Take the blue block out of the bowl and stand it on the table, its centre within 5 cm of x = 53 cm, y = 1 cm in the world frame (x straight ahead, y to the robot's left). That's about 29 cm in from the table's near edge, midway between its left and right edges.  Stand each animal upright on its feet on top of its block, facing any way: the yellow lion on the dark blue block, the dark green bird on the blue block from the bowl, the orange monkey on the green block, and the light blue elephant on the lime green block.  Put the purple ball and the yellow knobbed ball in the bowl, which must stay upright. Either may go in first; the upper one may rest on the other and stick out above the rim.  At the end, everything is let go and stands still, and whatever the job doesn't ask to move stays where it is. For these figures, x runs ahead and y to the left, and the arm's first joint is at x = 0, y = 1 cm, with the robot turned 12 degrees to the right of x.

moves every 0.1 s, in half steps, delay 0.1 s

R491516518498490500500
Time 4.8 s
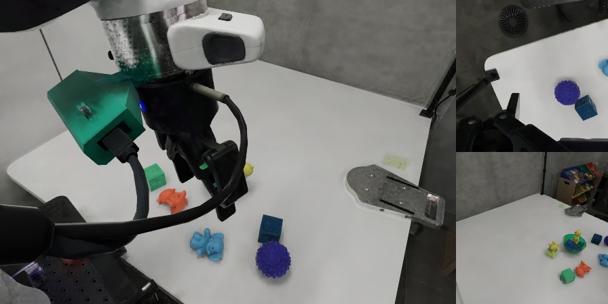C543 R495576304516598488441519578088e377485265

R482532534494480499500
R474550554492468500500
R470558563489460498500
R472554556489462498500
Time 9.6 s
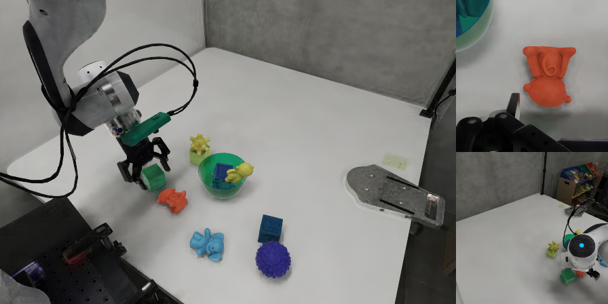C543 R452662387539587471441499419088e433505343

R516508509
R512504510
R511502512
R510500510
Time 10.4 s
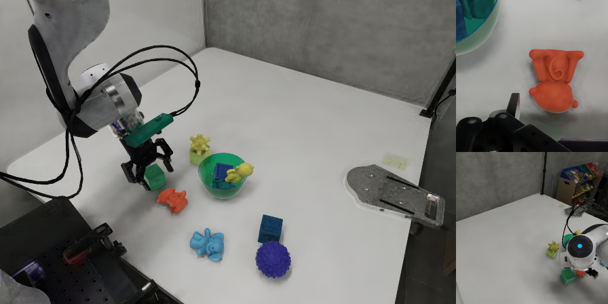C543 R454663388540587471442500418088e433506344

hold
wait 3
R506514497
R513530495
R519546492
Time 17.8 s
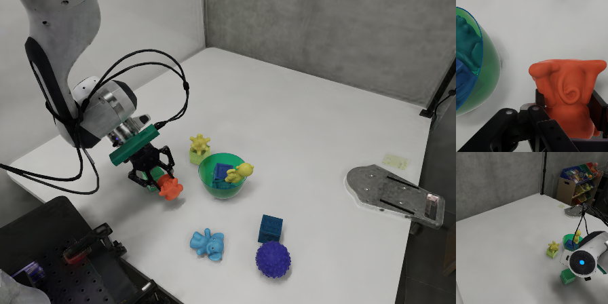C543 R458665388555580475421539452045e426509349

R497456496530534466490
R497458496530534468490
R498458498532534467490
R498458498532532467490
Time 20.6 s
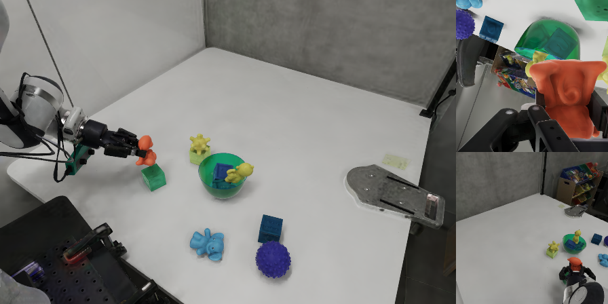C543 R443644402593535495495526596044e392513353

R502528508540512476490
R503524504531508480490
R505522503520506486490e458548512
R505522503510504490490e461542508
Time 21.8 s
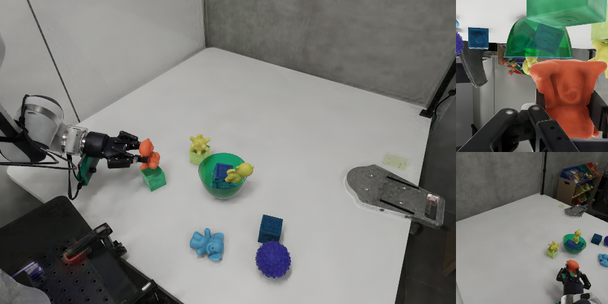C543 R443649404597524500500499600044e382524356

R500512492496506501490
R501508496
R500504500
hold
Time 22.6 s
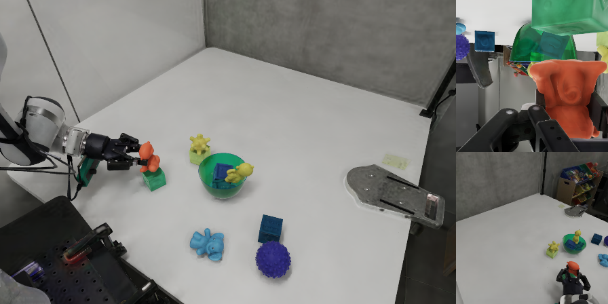C543 R443651404597524497503500600044e381526357

R500496498
R500496498
R500496498
R500496498
R500496498
R502496498
R502496498
R502496498
R500498498
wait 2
R498508500504500497490
R498518502505500495490
R497522505507498495490
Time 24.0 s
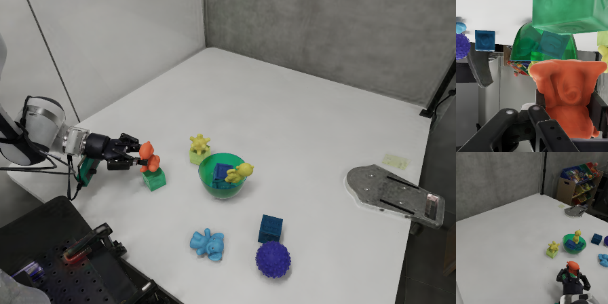C543 R443651403597524496504500600044e380526356

R496532509507498495490e435550492
R496536511507496495490
R499540515505498495490
R501540516506498497490
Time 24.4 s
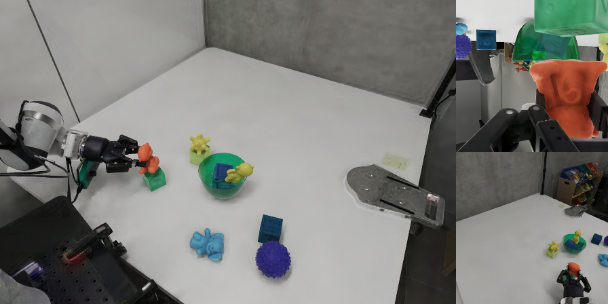C543 R442652403598521497504498600044e373529354

R505540515
R507538515e465548497
R507532513e469540496
R503526514
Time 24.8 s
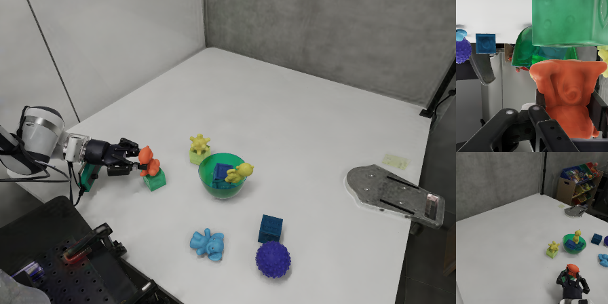C543 R443655403598521497504497600044e369533354

R498522513
R500520512
R504518511
R506518511
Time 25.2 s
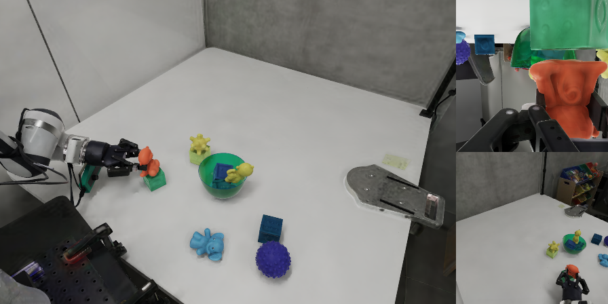C543 R442656403598520497503496600044e366536353

R505516507
R503514504
R500508502
hold
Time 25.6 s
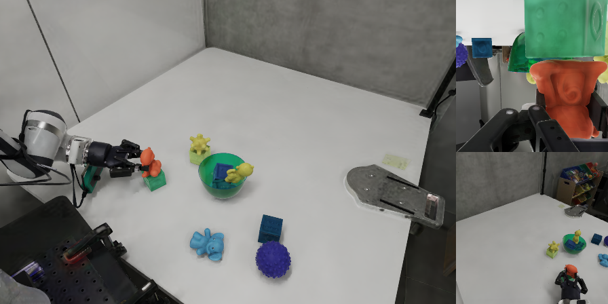C543 R443658404598520498503496600044e366537353

hold
hold
hold
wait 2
R500498498500500500540
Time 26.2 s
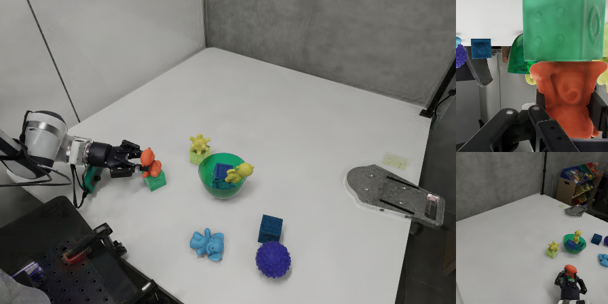C543 R443659405598520498503496600044e366538353

R498498498500500500540
R480494500500500500540
R459490500500500500532e458504474
R431484501500500500523e444502462
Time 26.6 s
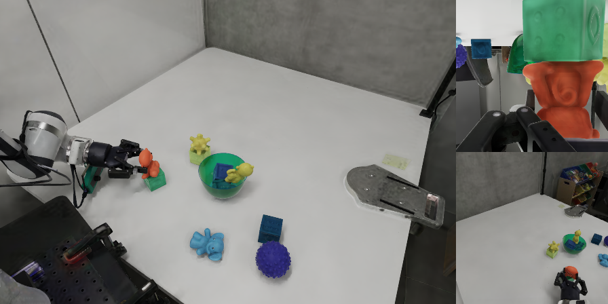C543 R442659405598520498503496600065e365538353

R409476504500498498514
R413480505502496498506
R434442497496502501500
R459404490491510504500e483426456
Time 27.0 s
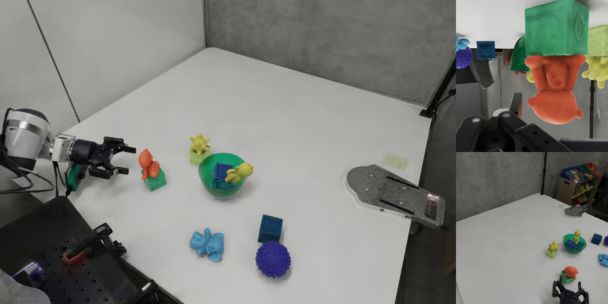C543 R430657405598522498503496600084e359537348

R490388480481520516500e516398466
R510386467474526523500
R526404454470528532500
R536424446470530536500
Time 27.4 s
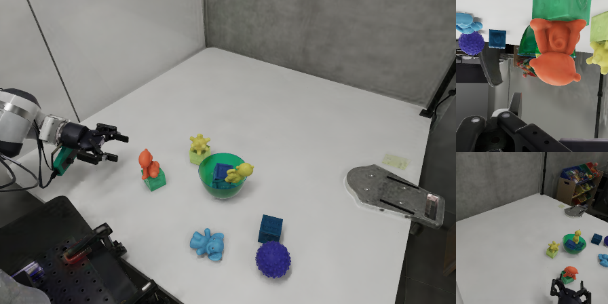C543 R427645405595528488511505599084e359528345

R540444445471530540500
R541454447472530542500
R537462452474526546500
R532468455477524547500
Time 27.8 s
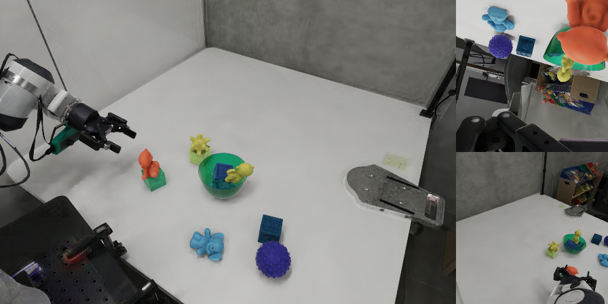C543 R434637401586542470522523595084e370515345

R529472462481522551500
R526474466484520554500
R529476474490518555500
R533478479495518556500
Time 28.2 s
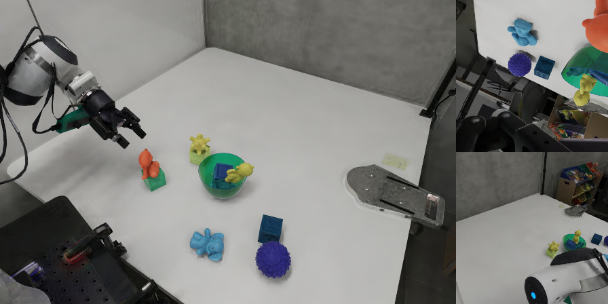C543 R441633397569557455526538589084e382508345

R538480484499516557500
R543480490503514556500
R550478496507510556500
R555478499513508555500
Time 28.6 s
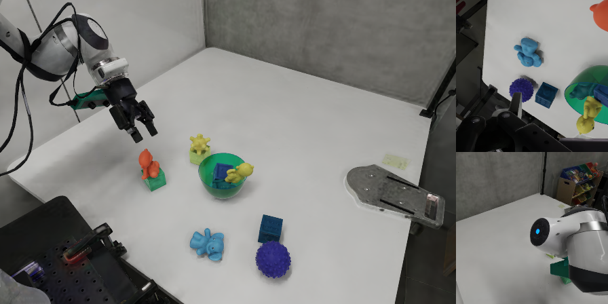C543 R450630397547573449521546586084e395501344

R562476504516506552500
R567476507520506549500
R550480504518504537500
R552482506520502531500
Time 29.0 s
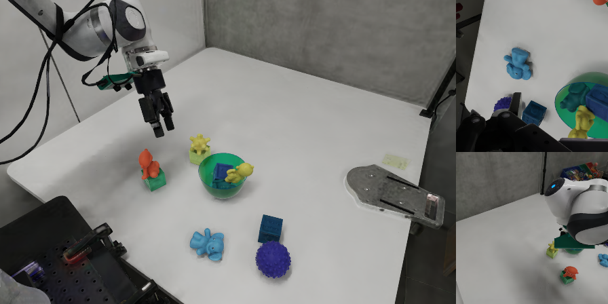C543 R462627398524586454512544589084e407497341

R553484510521502526500
R559486511523502526500
R569486507523500524500
R576488503524500520500
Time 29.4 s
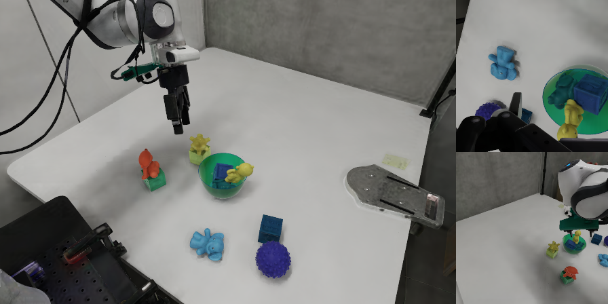C543 R473624400511593465508535594084e415495338

R578488503524500518500
R551492502519500513500
R551496500518500511500
R555502499520500510500
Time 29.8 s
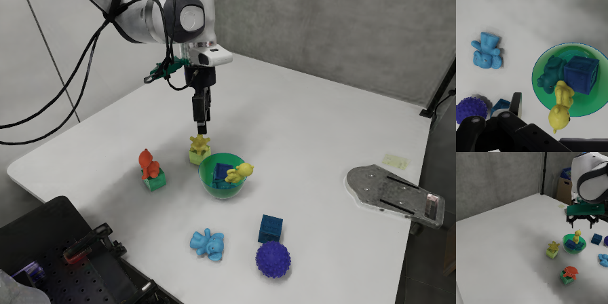C543 R487623400504597476505523597084e422494335

R567504497522500510500
R552504496516500507500
R556514493515500505500
R558524495517500503500
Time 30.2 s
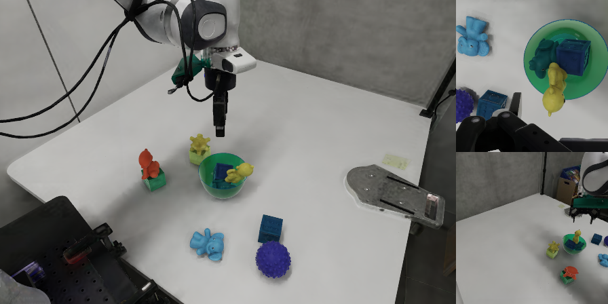C543 R498622398501599487504513599084e428494334

R566534493519498502500
R565556487515500503500
R555568487511500502500
R539572492508500500500
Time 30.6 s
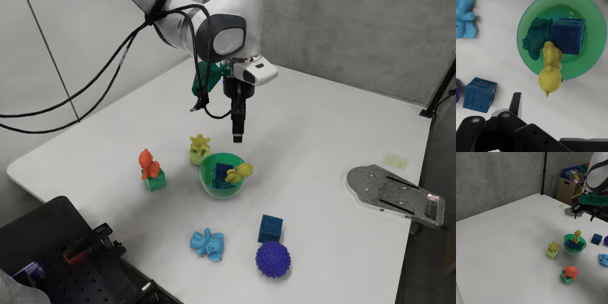C543 R509625396500600497503503600084e433496333

R519556502e535528513
R505552507e529526515
R500546510
R500544508
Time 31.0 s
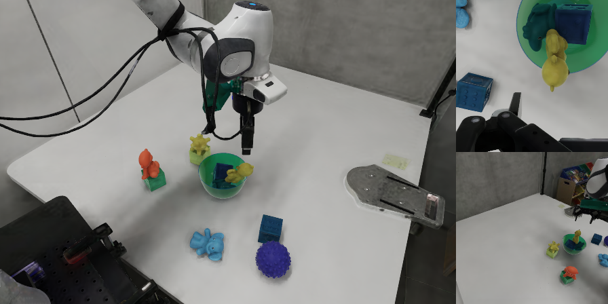C543 R513632395501600500503500600084e437499334

R500544508
R499538506
R497536507
R495534507
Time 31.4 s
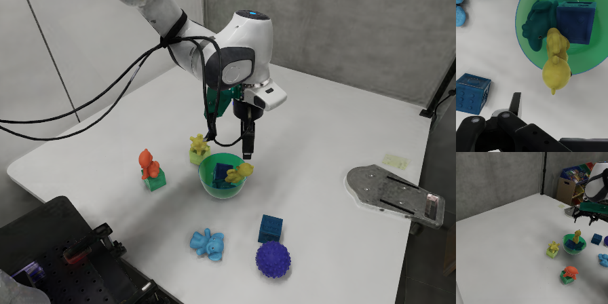C543 R514636395501600500503500600084e439501336

R495534507
R495536507
R495532507
R495526507
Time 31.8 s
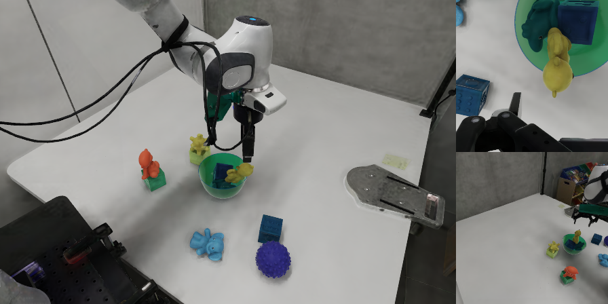C543 R514639395501600500503500600084e440502337

R493522507
R493518507
R493516507
R495514507
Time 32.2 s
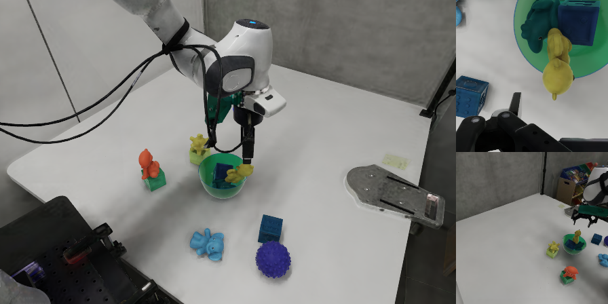C543 R514641395501600500503500600084e440503337

R497510505
R498506502
hold
hold
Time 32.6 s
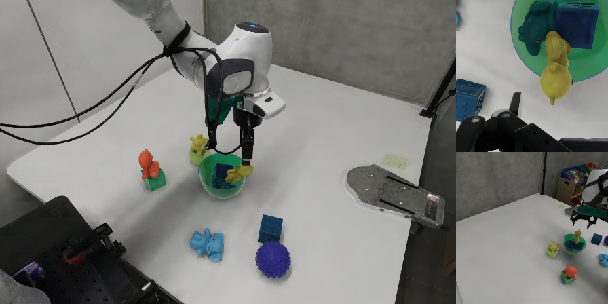C543 R513642396500600500502500600084e441504338

hold
hold
hold
hold
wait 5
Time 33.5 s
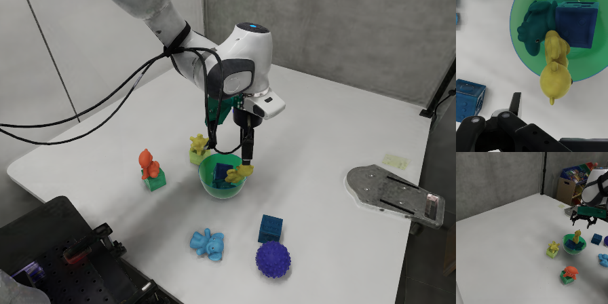C543 R514642396500600500503500600084e441504338

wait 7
R500514498500500502488
R502530498500500502488
R502548498500500502491
R506560497
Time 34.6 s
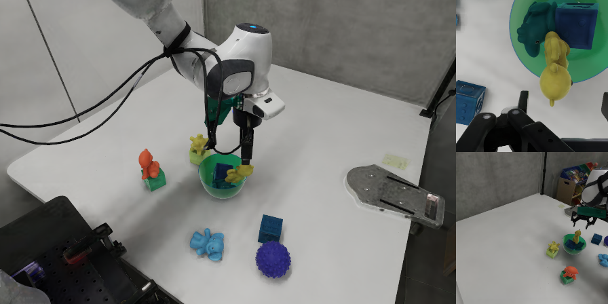C543 R513643396499600500503500600072e441505338

R508564498
R513554504
R516546507
R516538509
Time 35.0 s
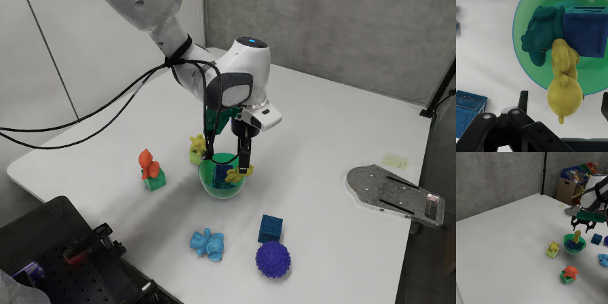C543 R512650394498600498505502600072e443508340

R516534509
R516532509
R516530509
R516532509
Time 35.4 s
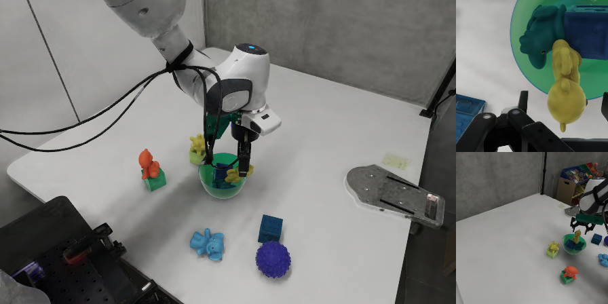C543 R512653394498600498505502600072e444510341

R516532507
R516528507
R516522507
R516518507
